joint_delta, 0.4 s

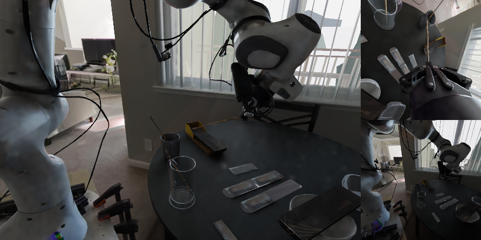R joints -32 15 16 -109 34 119 -2, 614 -65 294, 16 52 -84, 48 70 53, 5. Camera 52 -504 562, 51 76 -39, 83 -56 1

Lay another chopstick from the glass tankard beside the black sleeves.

R534626448588487500697495
